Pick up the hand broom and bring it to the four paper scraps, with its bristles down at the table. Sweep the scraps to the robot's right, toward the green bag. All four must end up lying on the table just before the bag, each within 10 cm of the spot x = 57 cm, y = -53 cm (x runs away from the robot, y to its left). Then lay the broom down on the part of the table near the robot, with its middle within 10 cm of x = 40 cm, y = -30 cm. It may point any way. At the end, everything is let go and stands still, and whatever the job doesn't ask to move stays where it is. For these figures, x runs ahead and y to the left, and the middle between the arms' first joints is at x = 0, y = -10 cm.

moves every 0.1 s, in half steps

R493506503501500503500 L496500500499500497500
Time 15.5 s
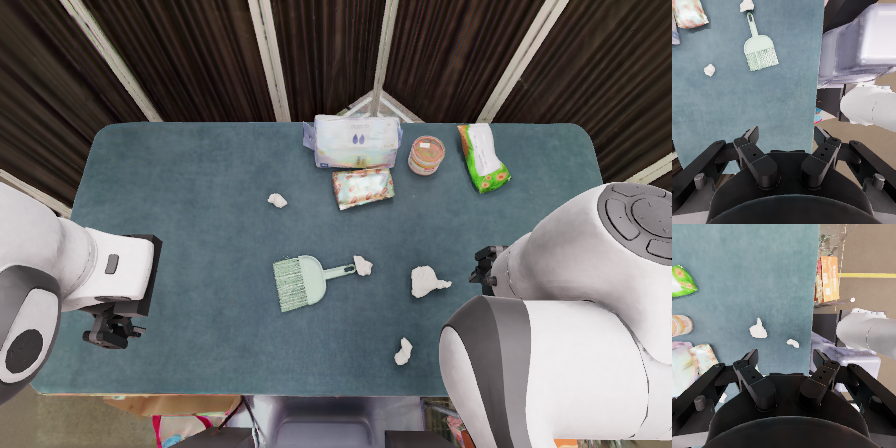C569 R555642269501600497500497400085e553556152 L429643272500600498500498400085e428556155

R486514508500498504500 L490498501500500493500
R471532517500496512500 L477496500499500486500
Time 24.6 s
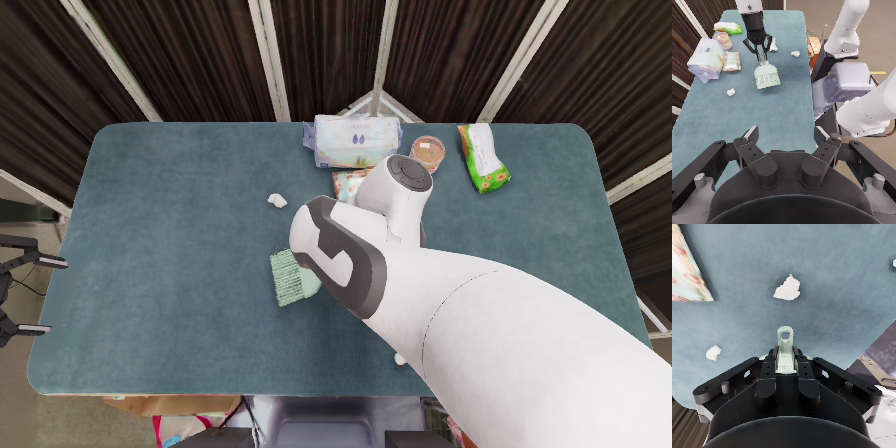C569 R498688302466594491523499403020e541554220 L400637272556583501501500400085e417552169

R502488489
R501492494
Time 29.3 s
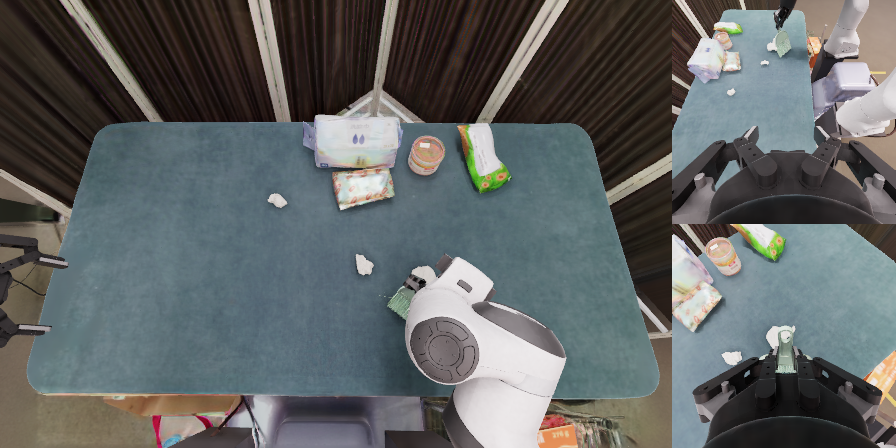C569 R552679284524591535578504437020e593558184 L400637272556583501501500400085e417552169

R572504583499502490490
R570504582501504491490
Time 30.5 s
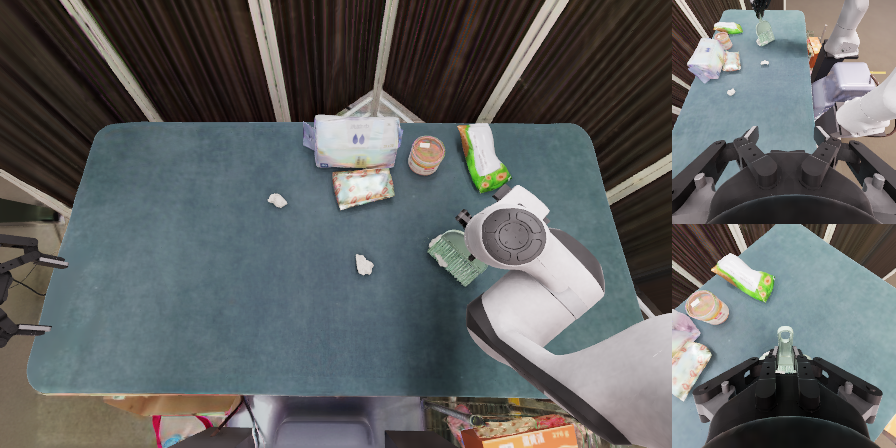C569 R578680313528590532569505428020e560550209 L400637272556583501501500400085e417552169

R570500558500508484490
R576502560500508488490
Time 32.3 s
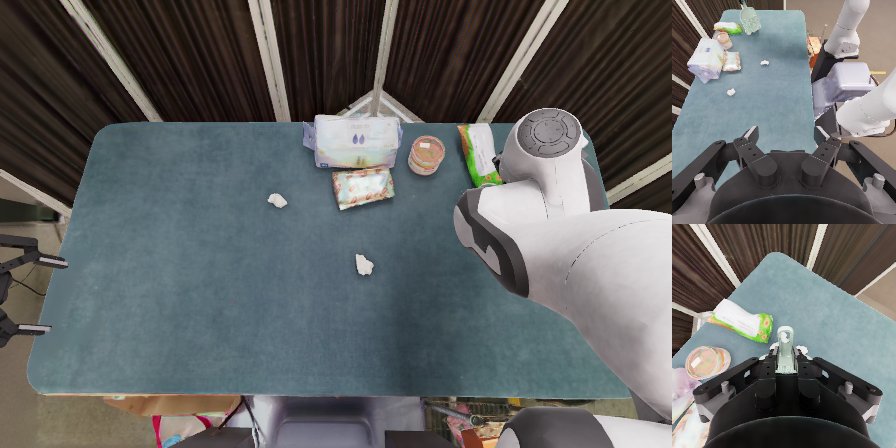C569 R596672337534591525558500419020e549557227 L400637272556583501501500400085e417552169

R408458501489538522490
R416466501491536523490
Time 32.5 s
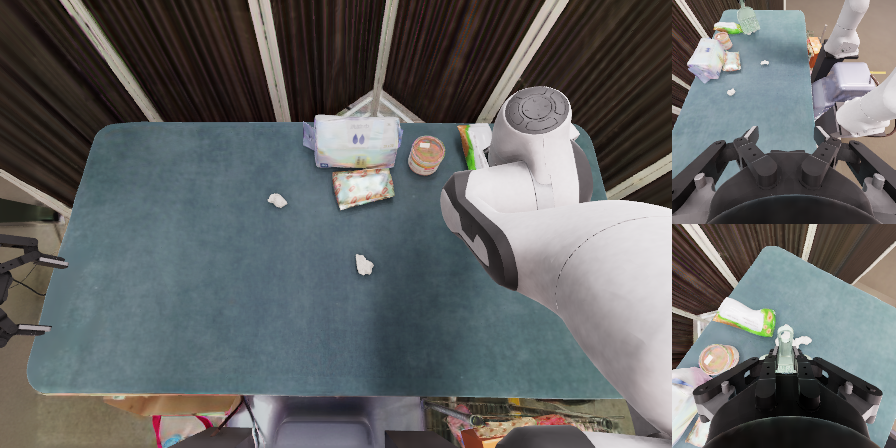C569 R589669338532593520551501414020e548556225 L400637272556583501501500400085e417552169

R431474498491530518490
R439480496492526516490
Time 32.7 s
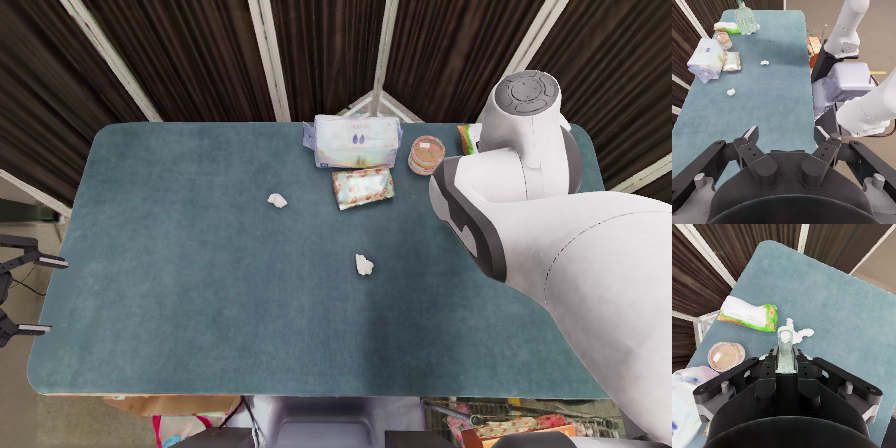C569 R584667339531594516545501410020e546556225 L400637272556583501501500400085e417552169

R448484494492524516490
R453486493493522515490
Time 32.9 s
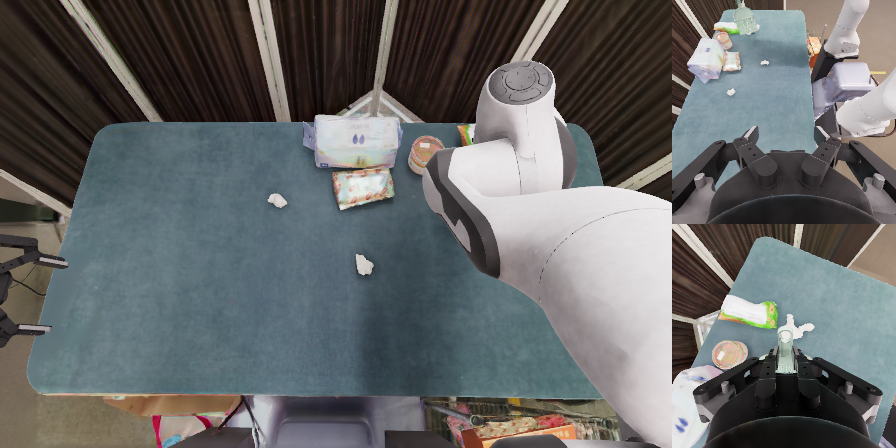C569 R580665339529595514539501408020e546556225 L400637272556583501501500400085e417552169

R457490493493518515490
R462492493495516513490
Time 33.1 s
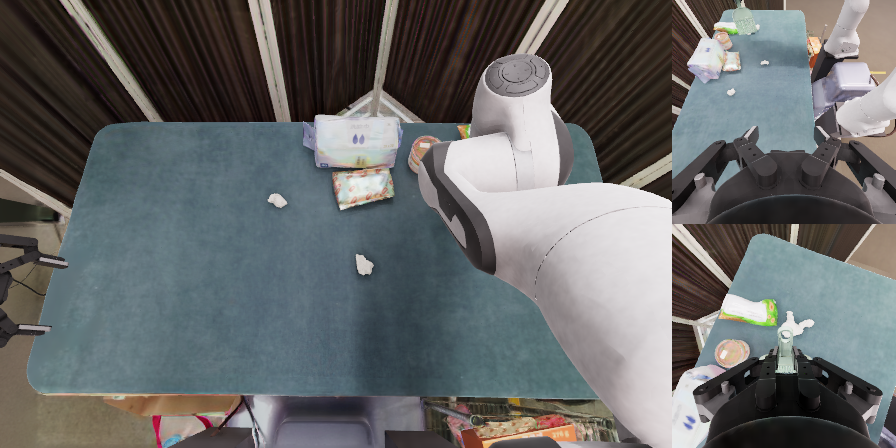C569 R578665340528595512535501406020e545556225 L400637272556583501501500400085e417552169

R466494494493512512490
R469494493493512512490
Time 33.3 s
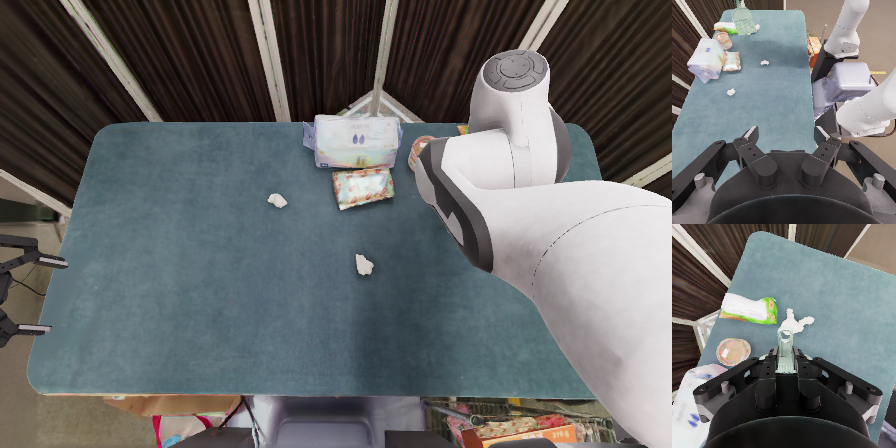C569 R577664339527596511533501406020e545556225 L400637272556583501501500400085e417552169

R468494495494512510490
R467494497494512510490
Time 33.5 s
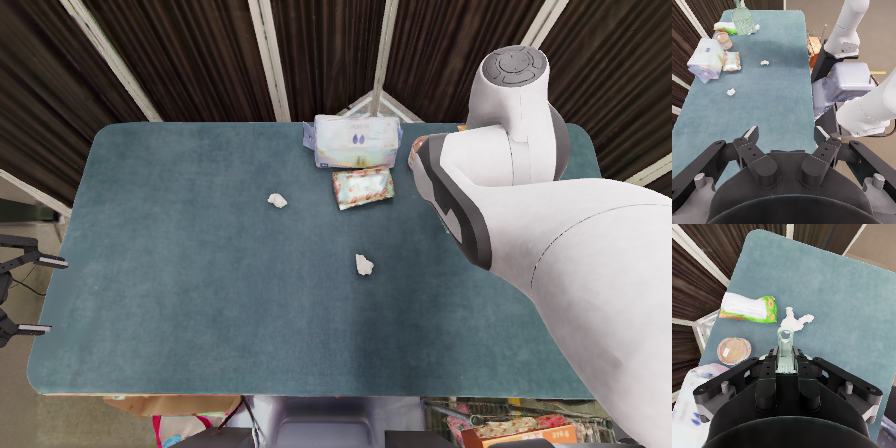C569 R575663339527596510532501405020e545556225 L400637272556583501501500400085e417552169

R468496495494510510490
R473500495494508510490e505500503
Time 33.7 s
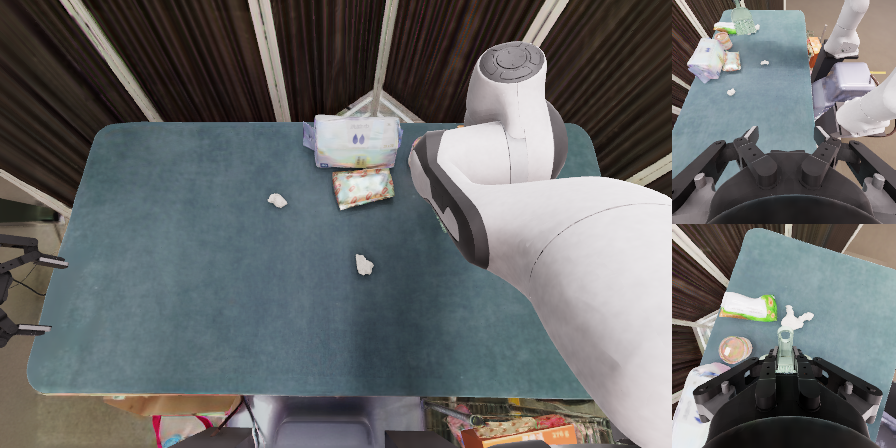C569 R574663340526596510530501405020e545556225 L400637272556583501501500400085e417552169

R480502495495506509490
R485502493495506509490
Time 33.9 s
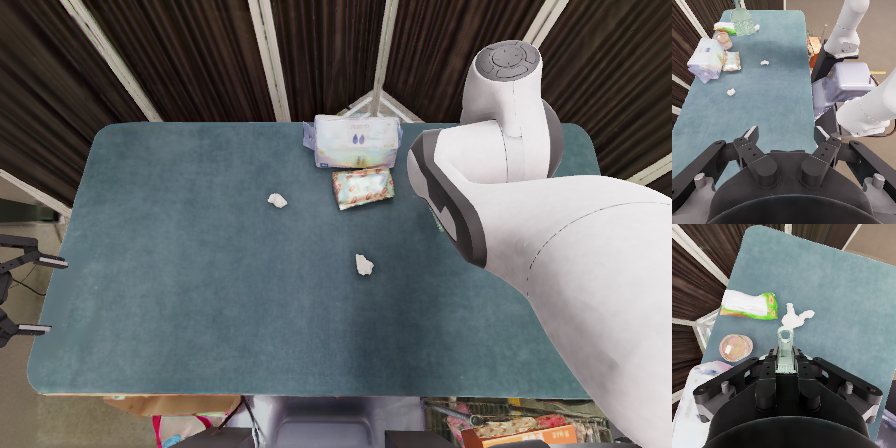C569 R573663340526596509530501405020e545556225 L400637272556583501501500400085e417552169

R492500493496506507490
R495498492496504507490
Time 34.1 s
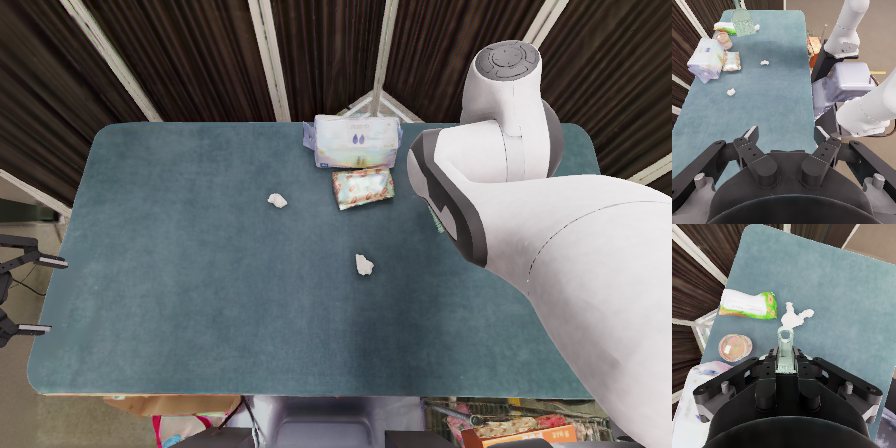C569 R573663340525596509529501404020e545556225 L400637272556583501501500400085e417552169

R494498494496504507490
R493498496497502505490
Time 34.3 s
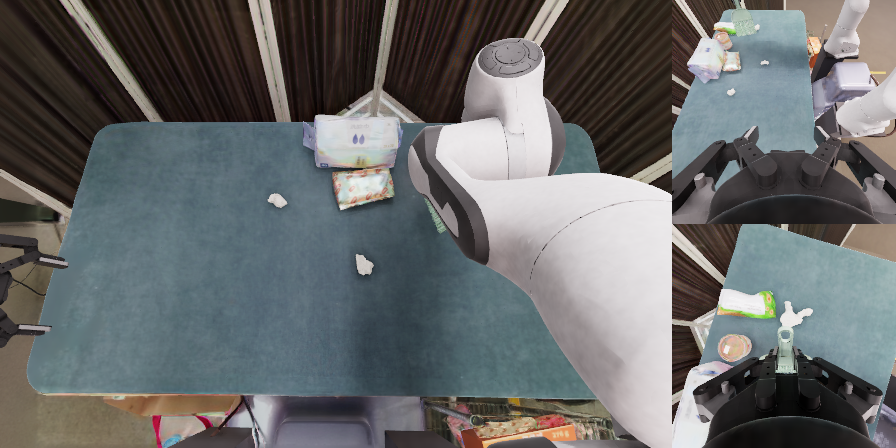C569 R572663339524597507527500404020e545556226 L400637272556583501501500400085e417552169

R495498497
R496498500
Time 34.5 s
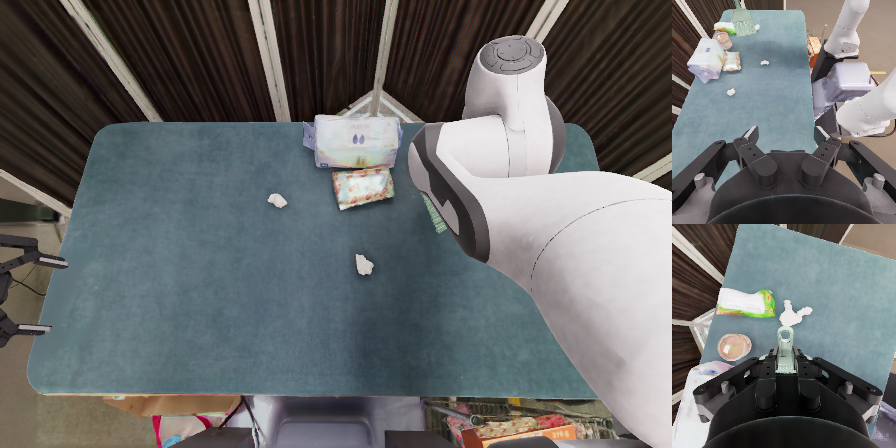C569 R572663339524597507527500404020e545556226 L400637272556583501501500400085e417552169

hold
hold
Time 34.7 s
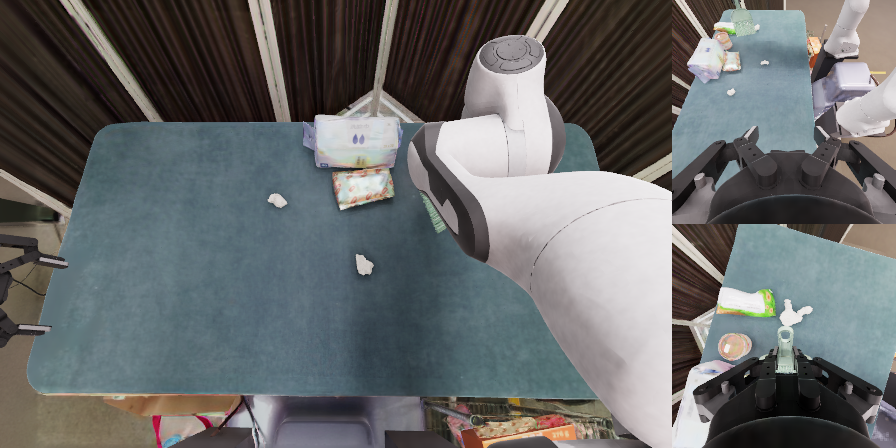C569 R572663339523597507527500404020e545557226 L400637272556583501501500400085e417552169

hold
hold
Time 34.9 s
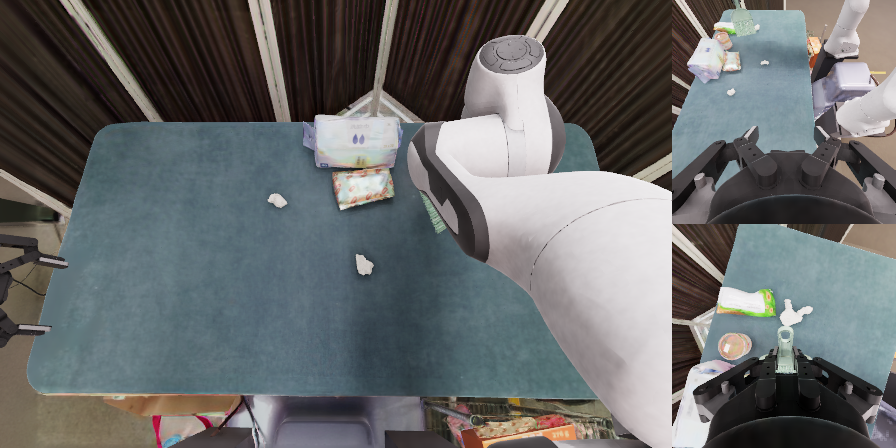C569 R572663339523597506527500404020e545557226 L400637272556583501501500400085e417552169

R494500499500500500490
R484502500500504500490
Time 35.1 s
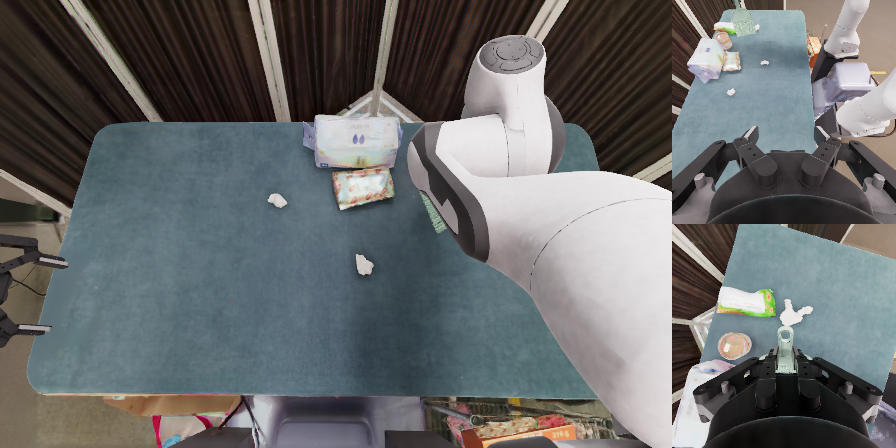C569 R572663339523597506527500404020e545557226 L400637272556583501501500400085e417552169

R455504501500514500490
R428506503502522501490
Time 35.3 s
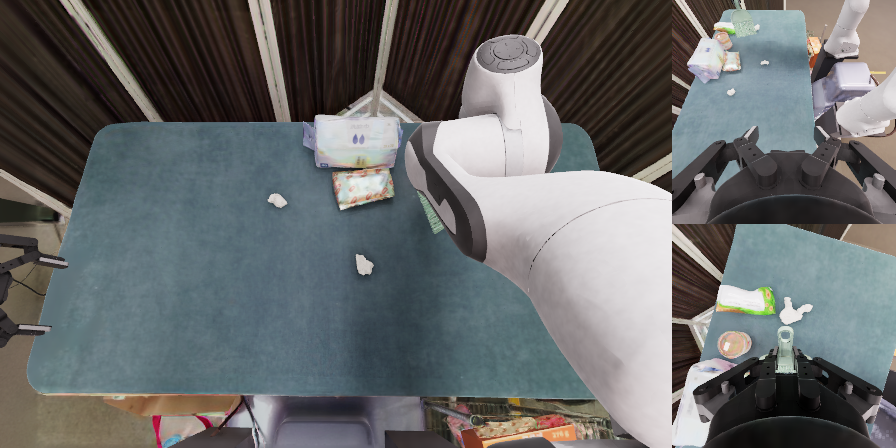C569 R569663339522597506525500403020e545557226 L400637272556583501501500400085e417552169

R424506506503524499490
R414508507501526498490
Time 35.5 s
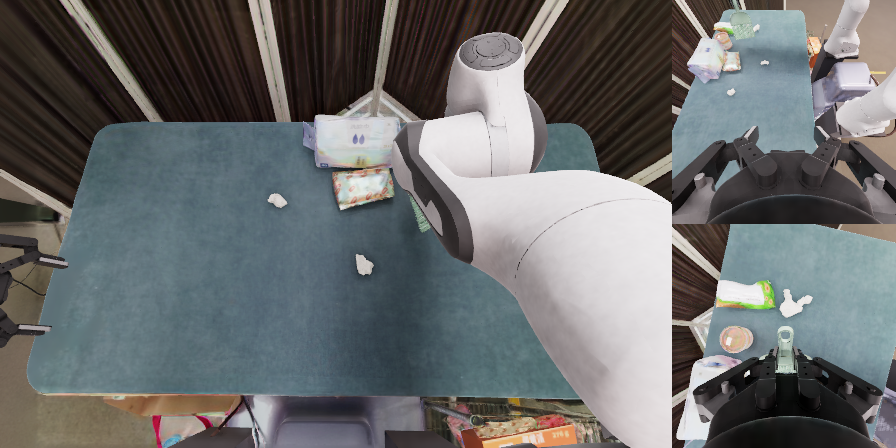C569 R564663339522597505522500402020e544557225 L400637272556583501501500400085e417552169

R412510507500528496490
R421512511500528496490
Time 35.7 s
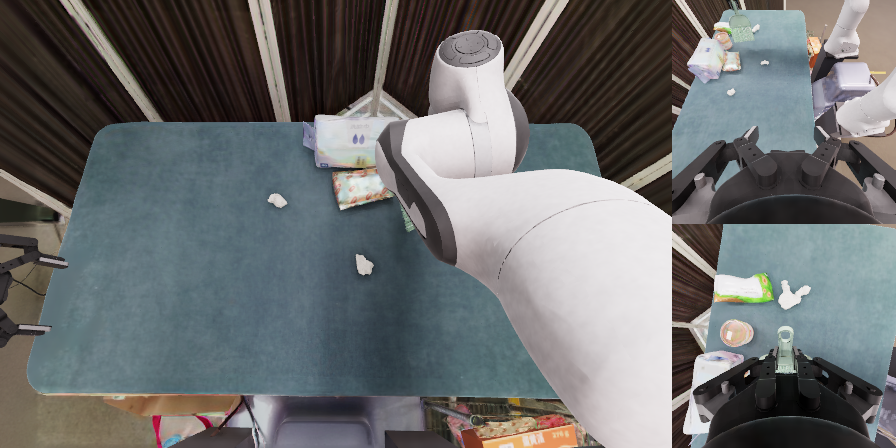C569 R556663338521598503515500401020e542557225 L400637272556583501501500400085e417552169

R416514515501530494490
R415518517501530494490
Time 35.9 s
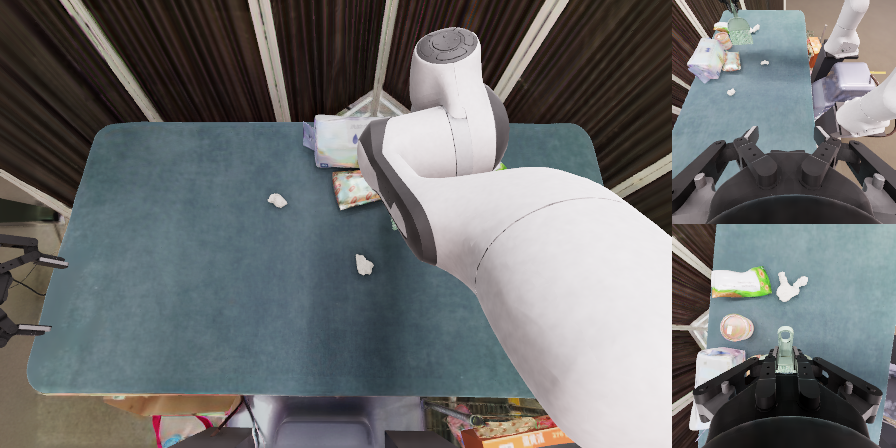C569 R550663338521598502508500400020e540558226 L400637272556583501501500400085e417552169

R421518518501530494490
R417518518501530494490
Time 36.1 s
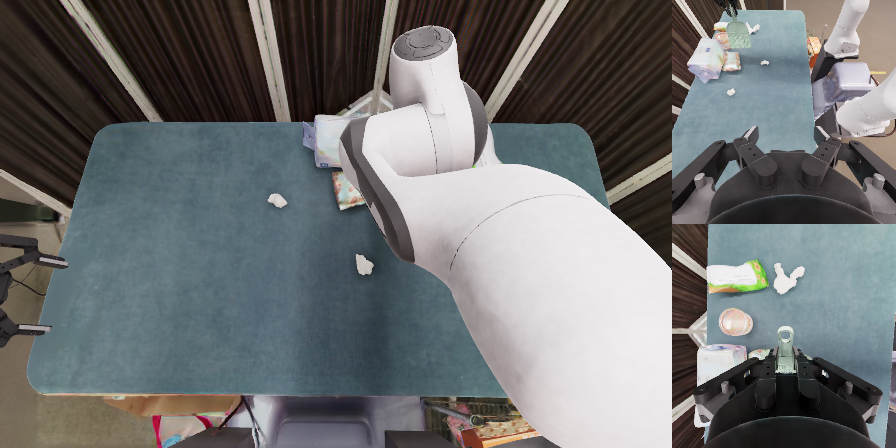C569 R543664338521598500502500400020e537559227 L400637272556583501501500400085e417552169

R414516518501530494490
R420516517501530494490
